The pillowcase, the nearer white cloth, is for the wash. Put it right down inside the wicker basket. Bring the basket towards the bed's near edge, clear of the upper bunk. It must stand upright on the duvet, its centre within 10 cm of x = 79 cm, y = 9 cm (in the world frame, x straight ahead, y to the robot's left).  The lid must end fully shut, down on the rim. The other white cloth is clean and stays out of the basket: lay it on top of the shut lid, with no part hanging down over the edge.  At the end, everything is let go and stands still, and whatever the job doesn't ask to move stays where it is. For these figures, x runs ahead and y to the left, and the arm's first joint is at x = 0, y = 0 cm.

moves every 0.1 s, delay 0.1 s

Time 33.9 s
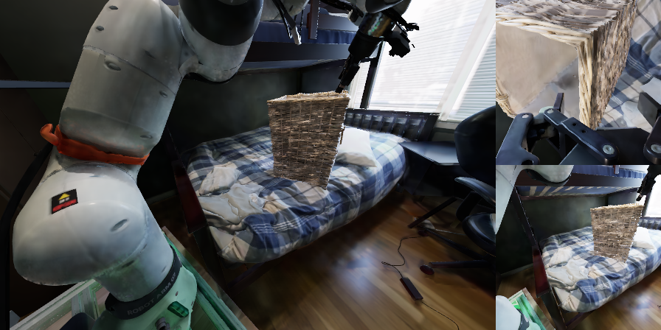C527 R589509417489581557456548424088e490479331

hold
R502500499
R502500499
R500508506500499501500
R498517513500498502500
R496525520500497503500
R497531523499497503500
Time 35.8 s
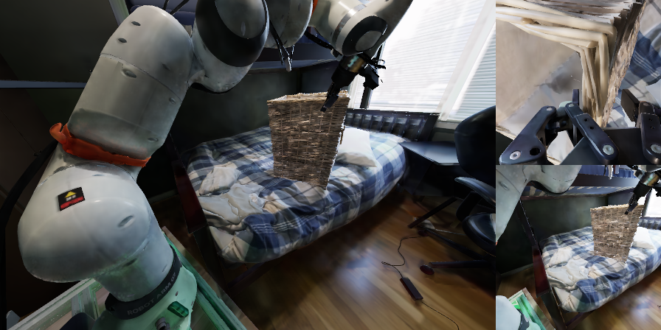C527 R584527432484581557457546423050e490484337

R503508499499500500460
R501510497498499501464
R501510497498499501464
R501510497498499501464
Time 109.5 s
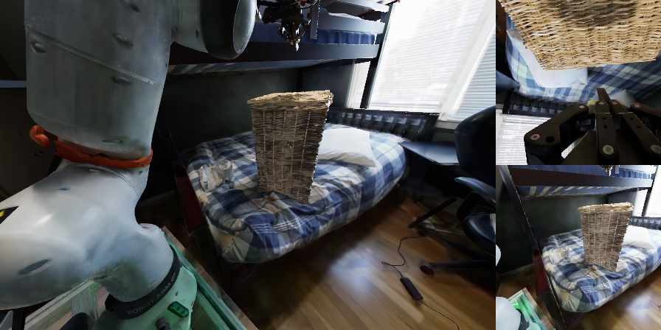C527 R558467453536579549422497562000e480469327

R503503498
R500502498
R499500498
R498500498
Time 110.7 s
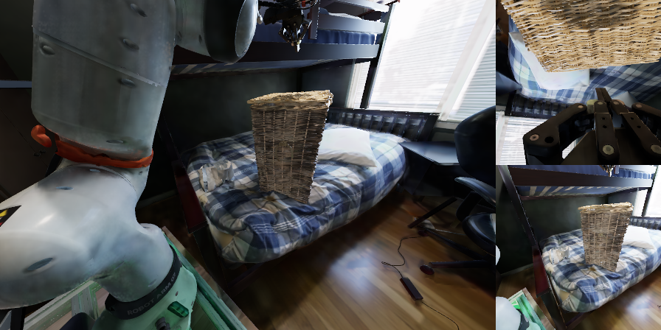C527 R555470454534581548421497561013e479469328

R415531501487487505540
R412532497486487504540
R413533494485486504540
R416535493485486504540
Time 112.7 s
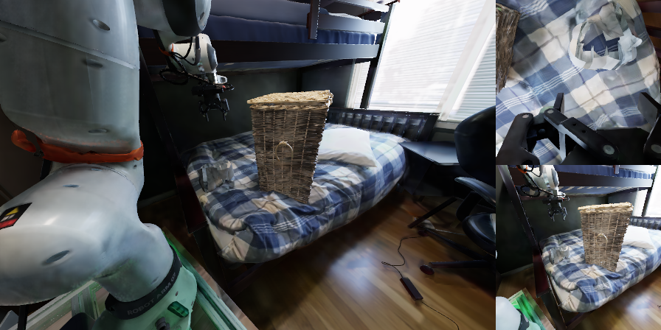C527 R453540454498599510400498501088e463461327

R469581487498489498500
R475577491499491499500
R479573494500494501500e508513520
R486569497501497502500e509515520
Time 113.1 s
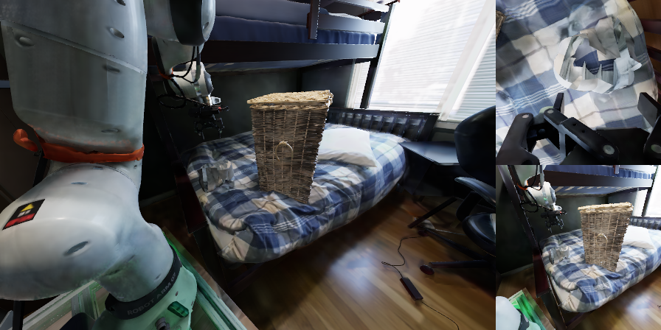C527 R444562450500600506401501490088e464463332

R493566498
R496546499
R497527499
R497511500
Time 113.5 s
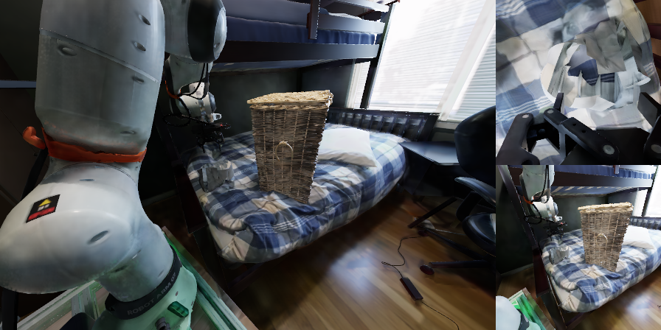C527 R442581450498600505401499487088e467468338

R498502500
hold
hold
R499500498
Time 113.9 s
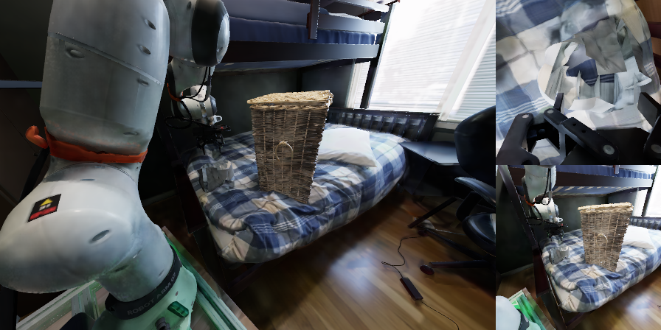C527 R442581450497600506401498488088e468469338

R500500497
R501500496
R503499496
R503498497
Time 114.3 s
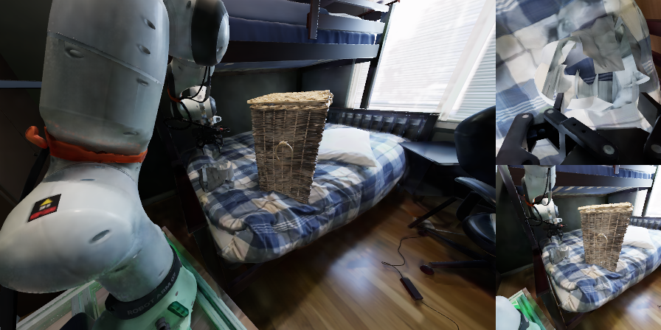C527 R441582450497600507401498488088e468468338

R503498498
R502499499
hold
hold
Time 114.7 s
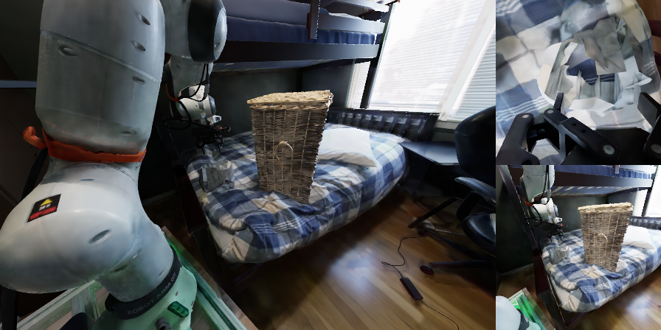C527 R442581449499600508401500488088e467468338

hold
hold
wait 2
R499502503501485498469
R500504506503470496469
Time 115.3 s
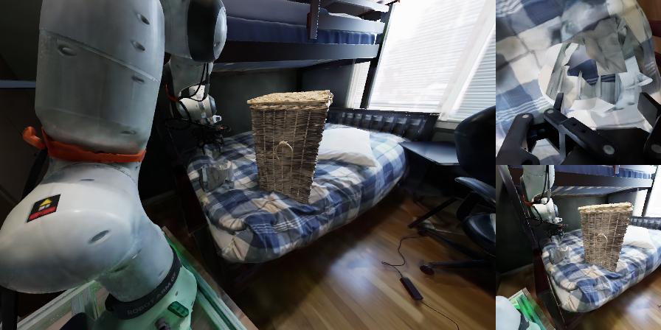C527 R442581449499600508401500487086e467468337

R500506509504457494472
R498508511505451494482
R498510512505449495492
R497511513505448495500
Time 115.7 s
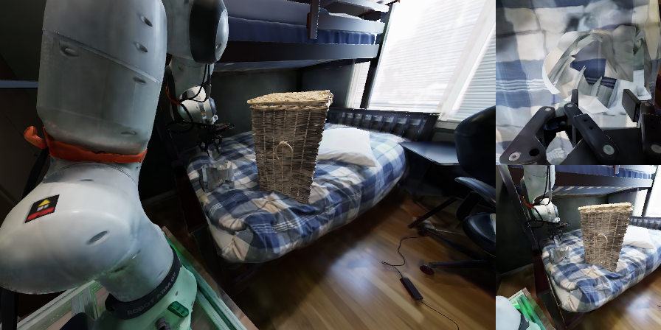C527 R443582451504599513416510446057e469469338

R498511513505448496500e521516506
R497510514505447496500
R497509514505447495500
R497508514505447495500
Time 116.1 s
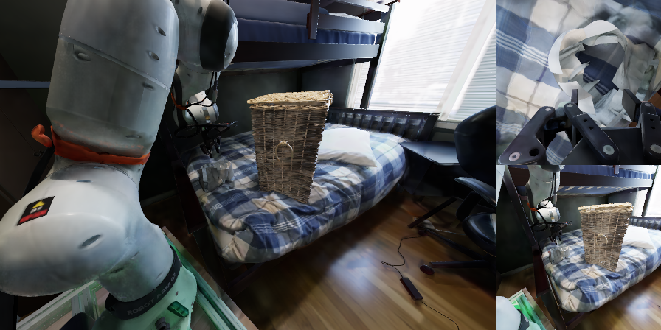C527 R444585454503598519454518413057e473471338

R496508515505447495500
R496508515505447495500
R496505514504462498500
R496503512503478501500
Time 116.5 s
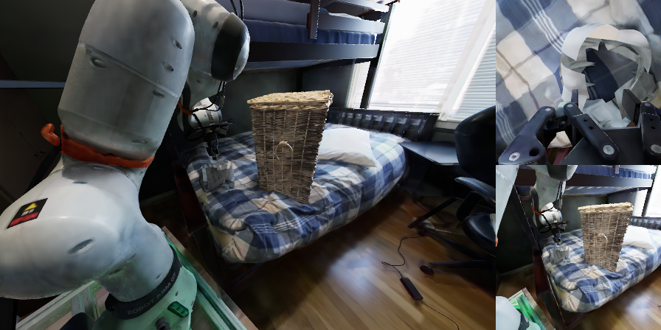C527 R444588455500597522503522403057e478475339

R496500511502489502500
R496498511502494502500
R496497511502496502500
R497496510502497502500
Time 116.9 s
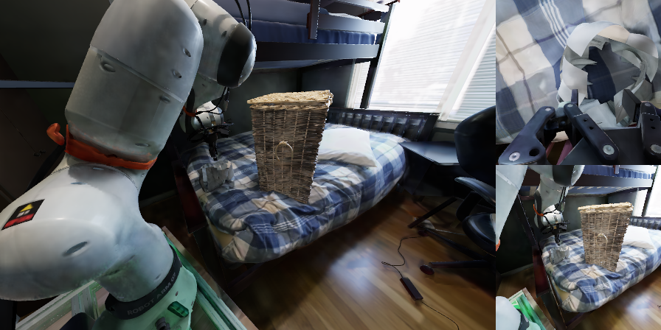C527 R444588456498597523510523403057e480477339

R498498509
R500500506
R500501503
hold
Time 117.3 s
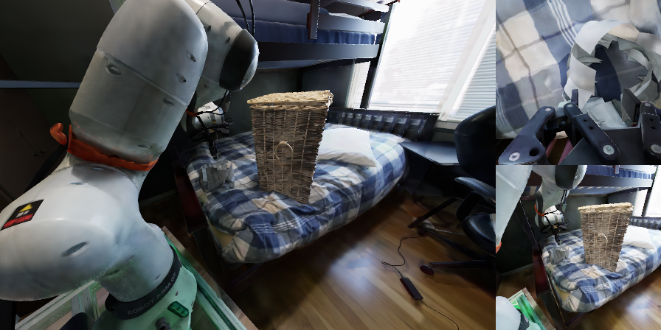C527 R443588458496597525512525404057e482478340

hold
hold
R501499498
R501499498
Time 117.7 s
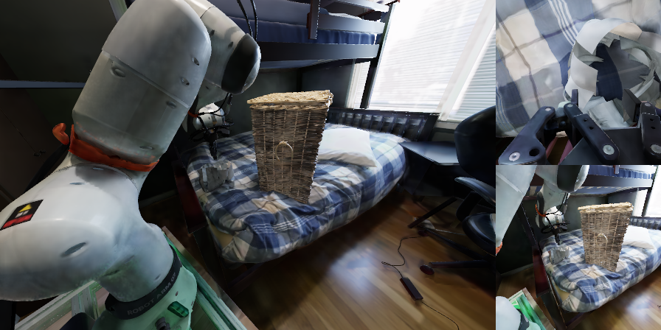C527 R443588459495597525512525404057e483479340

R502499498
R502499498
R502499498
R502499498
R502499498
R502499498
R501499498
R501499498
R501500498
R501500498
R500500498
R500501498
hold
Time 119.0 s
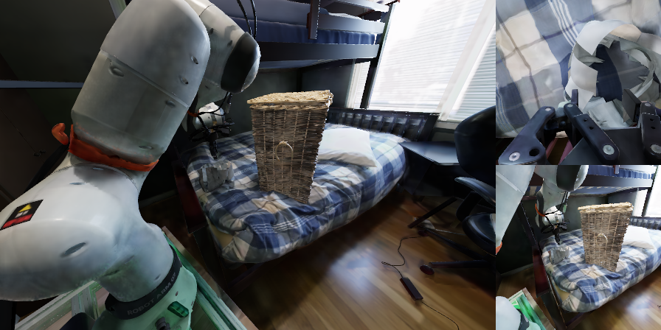C527 R443588459496597525512525404057e482479340

hold
hold
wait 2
R500515506500501500505
R499530512500501500505
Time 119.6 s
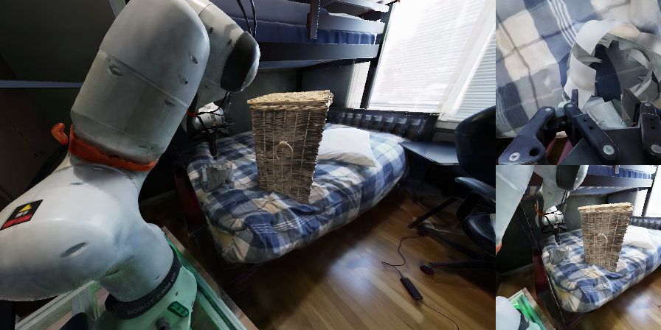C527 R443588458496597524512525404058e482479340

R498539515
R494541519
R491537521502500503500
R491533521502500504500
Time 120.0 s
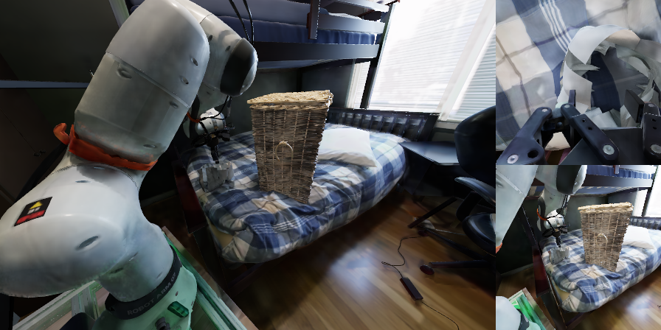C527 R445597459500597523512522403062e481482344

R492527519502499504500
R492523518502499504500
R492518516502499504500
R492514514502500504500
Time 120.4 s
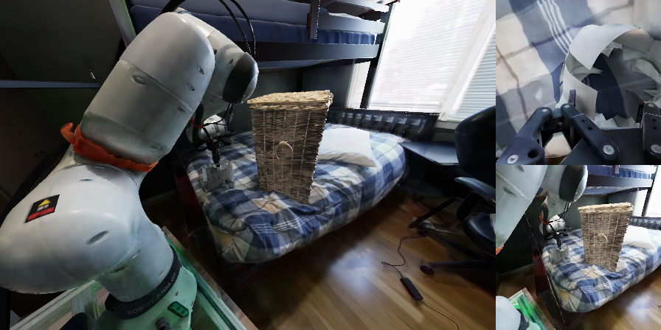C527 R445602461499597522512522403062e481485347

R492511512502500503500
R492509511502499503500
R492509511502499503500
R492509511502499503500
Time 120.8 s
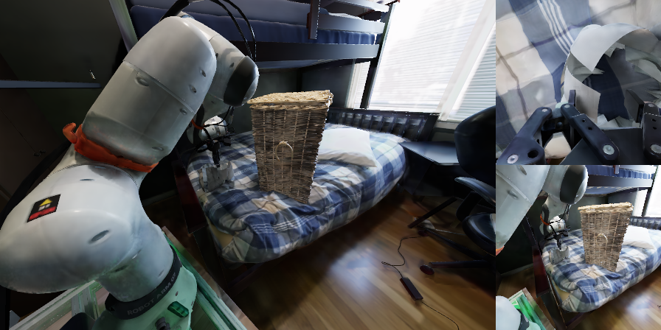C527 R444603461499597523512523403062e482487348

R493509509502500503500
R495507507
R497505504
R498502501500500501460
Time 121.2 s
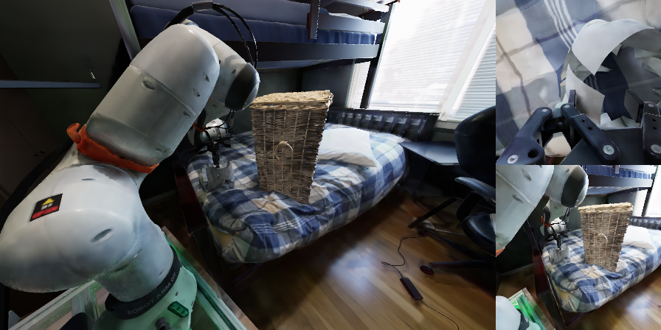C527 R443605464496597524511525404062e482489350

R499501500500500500460
R499500499500500500460
R500500498500500500460
R500501497499500500461
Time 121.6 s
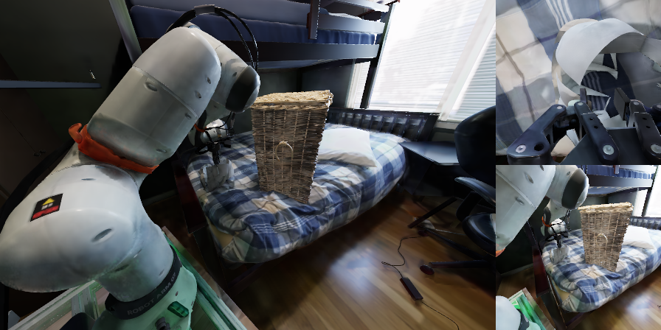C527 R443605464496597525511525404029e483490350

R500501497499500500471
R499501497499500500481
R499500497499500499486
R499500497500500499486
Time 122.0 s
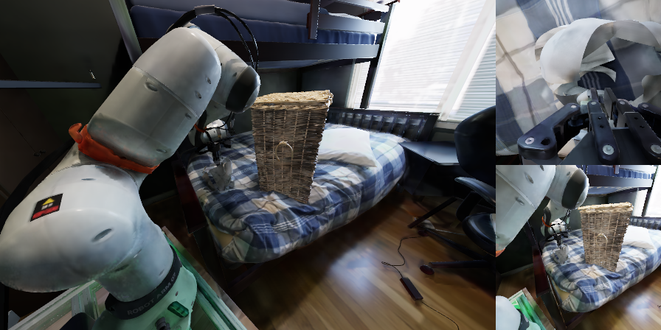C527 R443605464496597525511525404014e483490350

R500500497500500499486
R500500497
R501500497
R501499498
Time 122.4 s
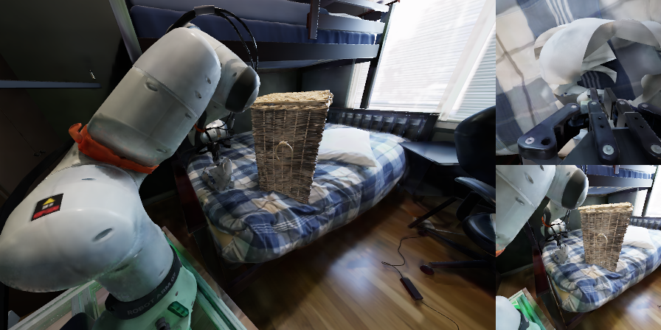C527 R442605464496597525511525404014e482490350

R501499498
R501499498
R502499498
R502499498
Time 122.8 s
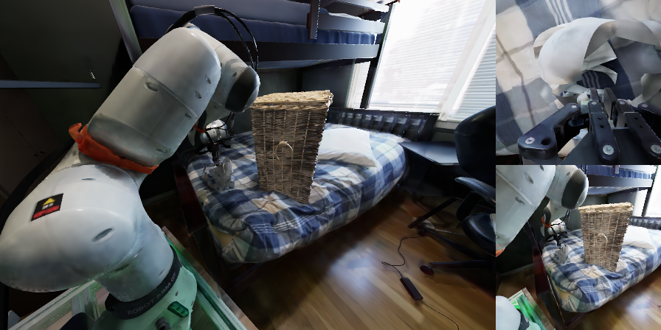C527 R442605464496597524511525404014e482490350

R502498499
R502498499
R502498499
R502498500
R502498500
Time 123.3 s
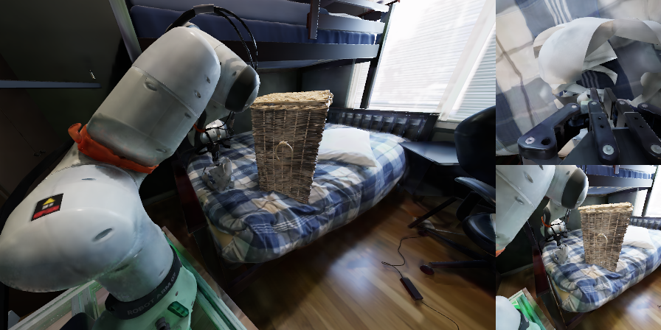C527 R442605464497597524511525404014e482490350

R502499501
R501499501
R501499501
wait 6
R502493500
R504488500
R506477499
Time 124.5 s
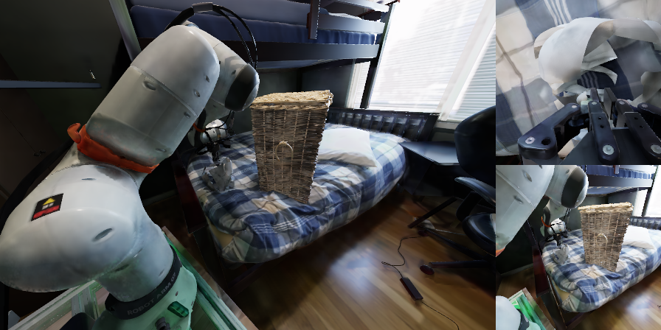C527 R443605464497597525511525404013e482488349

R508468497
R508459494
R510455492
R510453490497498500490
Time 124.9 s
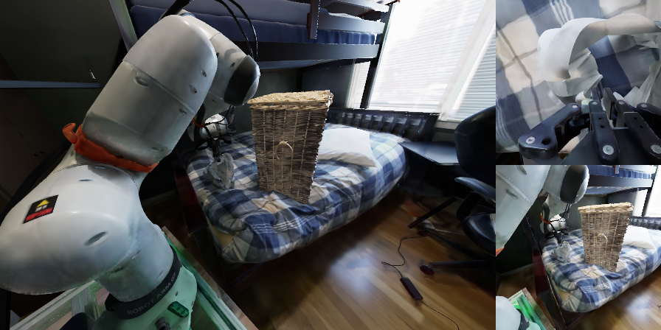C527 R446596464497596527509527404012e482485346

R509453489497497500490
R507458490497497500490
R506463490497497500490
R503475492498498501490
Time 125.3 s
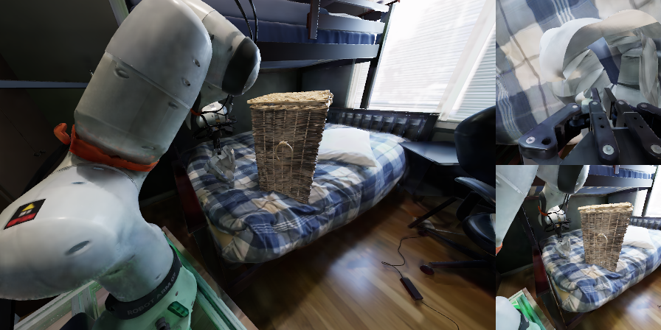C527 R449584463498597526510526404012e482480340

R500484493498498501490
R499491494498498501490e498494495
R498494495498497501490
R498494496498497501490
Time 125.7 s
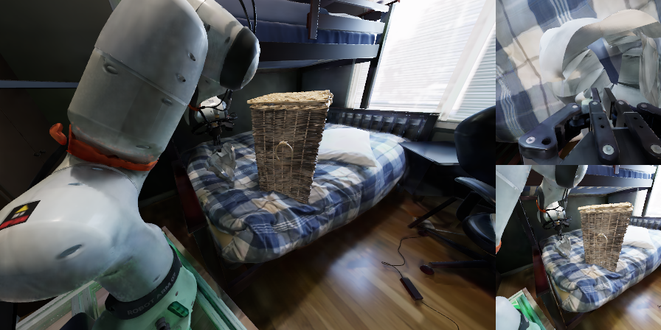C527 R449581462498597526510526404012e482477338

R499493498
R500494498
R500495499
R500496500
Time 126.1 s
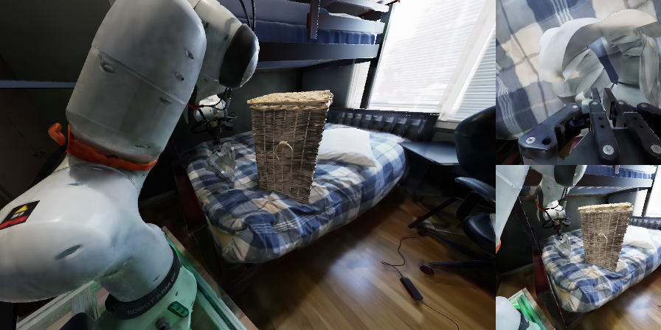C527 R449580461497597525512525404012e482477338

R500498501
hold
hold
hold
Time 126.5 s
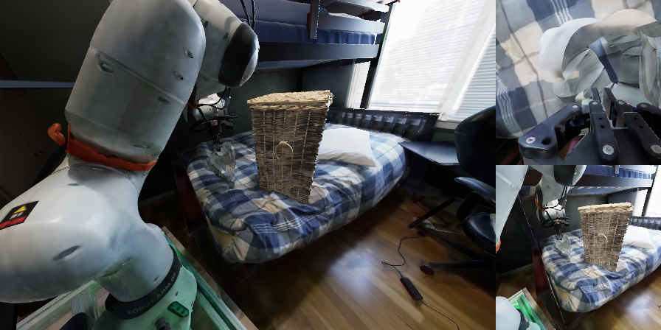C527 R449580461497597524512524404012e482477338

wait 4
R498501501
R498501501
R498501501
R498501501
R498501501
R498501501
R498501501
R498501501
hold
hold
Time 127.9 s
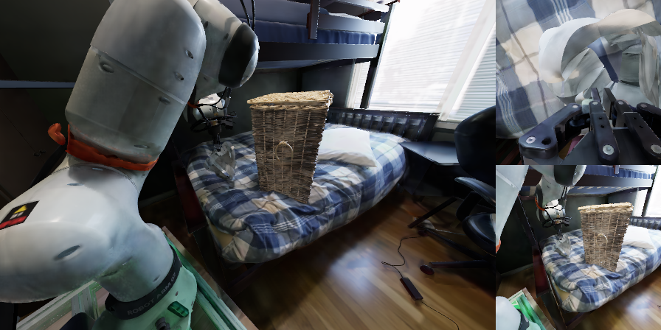C527 R449580461496597524512524404012e482477338

hold
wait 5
R501491499
R502481499
R505459498
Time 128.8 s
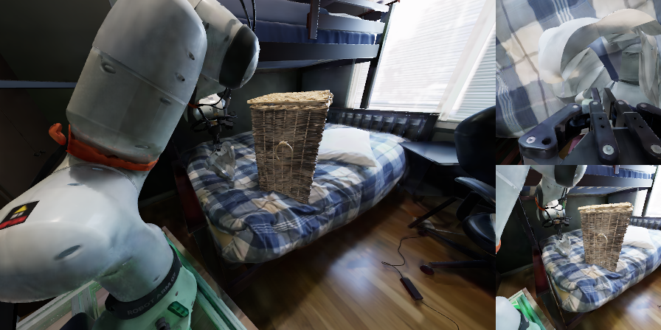C527 R449578462496597524512524404012e482476337

R510440495
R516427493
R520421490500501497490
R522421488500503496490e475465468
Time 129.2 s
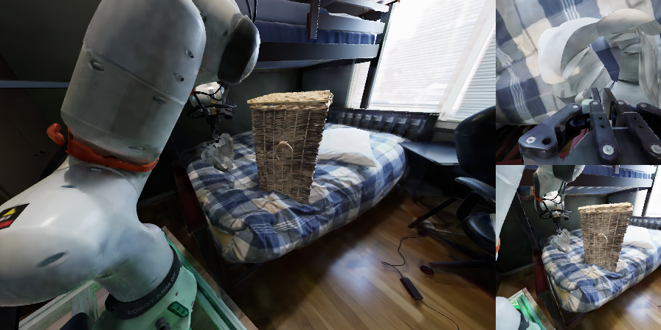C527 R449563462493597524511525404011e482474333

R522422488501504496490e472466469
R523424487501505495490
R525424487501506495490
R526425487501507495490
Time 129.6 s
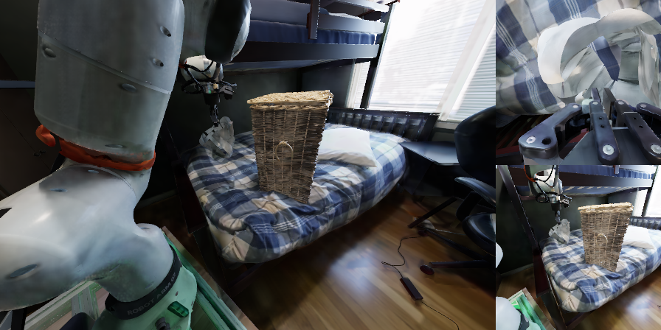C527 R454537460493596526507526404011e477466325

R527425488501508495490
R528426488501509495490
R528425489501509495490
R528425489501509495490
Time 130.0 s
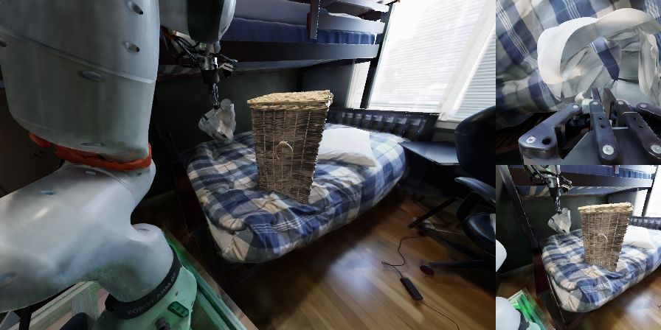C527 R459514458496596528501528404011e472462321

R528424489501510495490e469485494
R528423490501510496490e469487499
R528422490501510495490
R534423491502511495490
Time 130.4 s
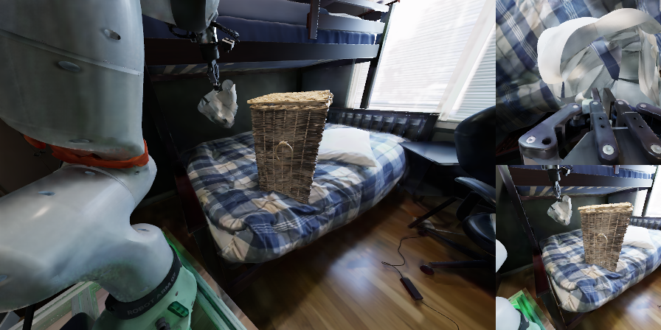C527 R464493455498596529493528404011e467459320

R538424492503512495490
R547434493505512495490
R556443494506513495490
R564459495506513494490
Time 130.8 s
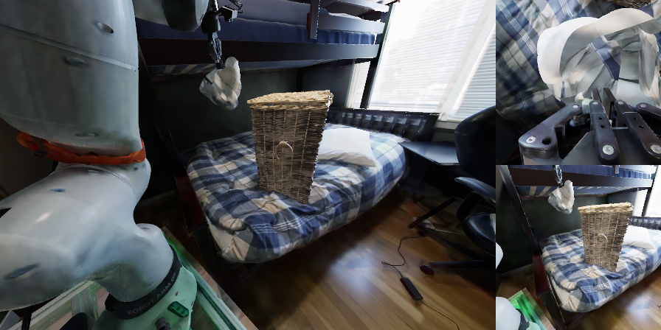C527 R473472453503595532486533407011e464459323

R569471496506513494490
R571482498506512494490
R572490499506511494490
R573494501507510494490
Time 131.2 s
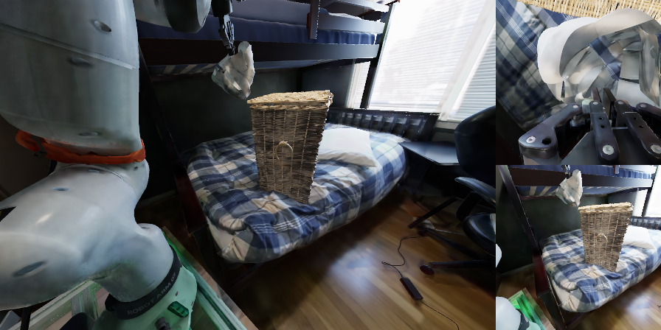C527 R490465452510593536477538410011e465460324

R575495503508510494490
R576495503509510493490
R576495503509510493490e510503496
R575495503509510493490
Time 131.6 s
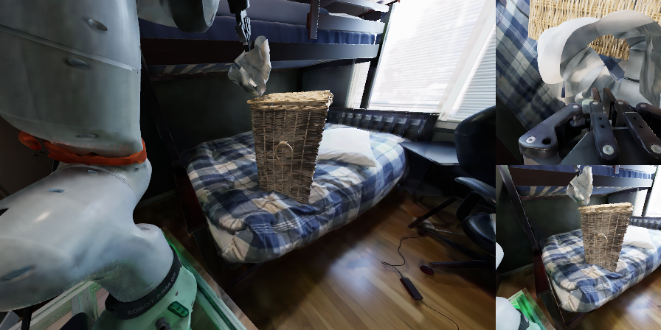C527 R509464451516589542471545416011e469461323

R574495502508510493490
R573494501508510493490
R574494501508510493490
R574494502509509493490
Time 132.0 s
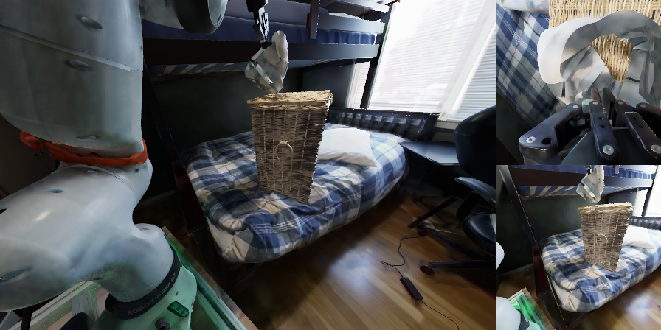C527 R528462451525586545465552422011e472462322

R574494503509509494490
R573495504509509494490
R573494505509509494490
R554496506507507495490
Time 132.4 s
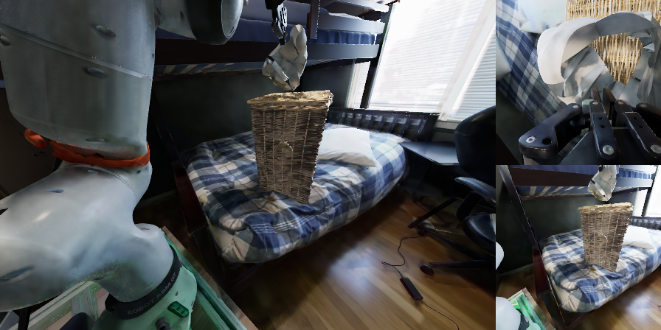C527 R547461450532581549461558429011e477465324

R535497506505504496490
R520497506503503497490
R513496505502502497490
R512496504502502497490
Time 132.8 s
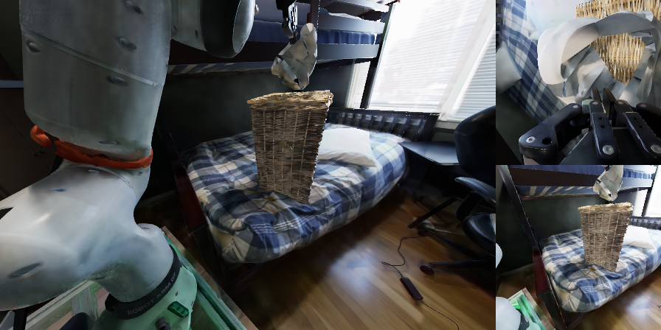C527 R553461451534579551460561431011e479468326

R512498502501502497490
R512500501501502498490
R509501502
R505500502
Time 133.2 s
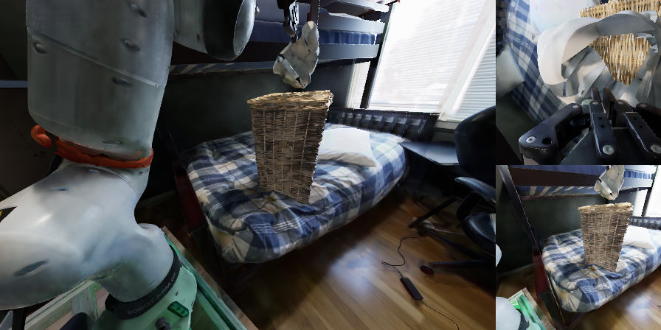C527 R555460451536579550461562432011e480468327

R501500502
hold
R498499500
hold
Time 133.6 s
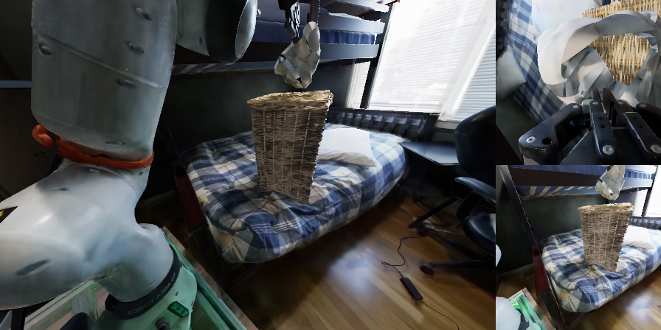C527 R556461452536578551461562433011e480469327

hold
hold
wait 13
R499507496503500506490
R498512493507500513490
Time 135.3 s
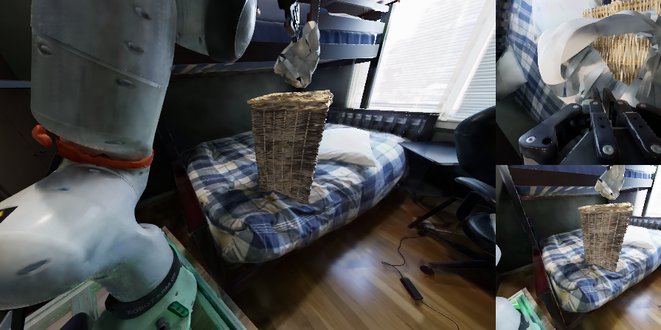C527 R556460452536578551460563433011e481469326

R497516491510500519490
R497518489511500522490
R498523494510500521490
R498527500510499519490
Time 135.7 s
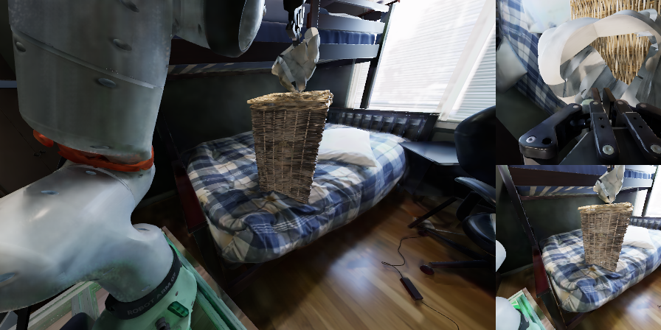C527 R556464448524578557449560438011e483468321

R500529510508499514490
R501531516507499511490
R503532519506498509490
R503533519505498509490
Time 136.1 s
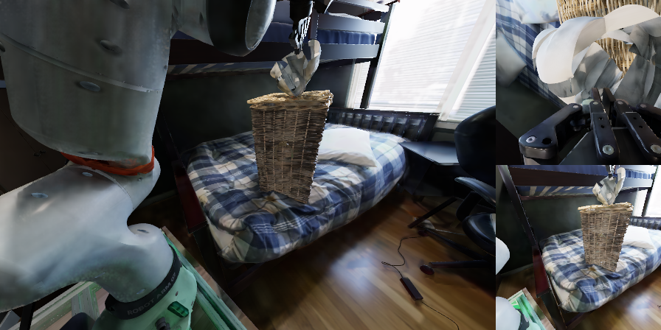C527 R558473450515576563441558444011e487469316

R504536517504498509490
R505540516503498509490
R500536514501497508490
R496533511499497507490
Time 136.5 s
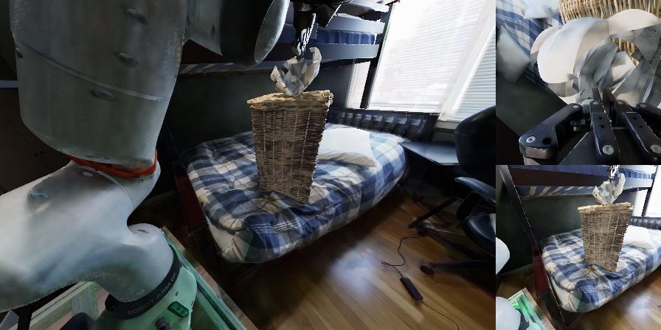C527 R562476453513573567439559448011e490471316

R492530509498496506490
R489529509497496506490
R489529509497496506490
R489529508497496506490
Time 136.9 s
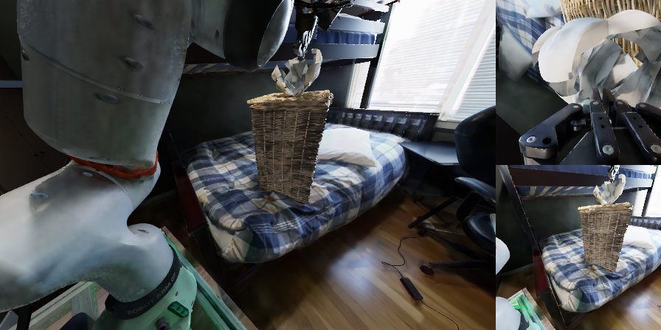C527 R562476453513572568438559448010e491472316

R489529508497496506490
R489530508497496506490
R489529508497496506490
R489529508497496506490
R492517512500496504490
R494505515504496502490
R499506525507496500490
R504506534511496498490
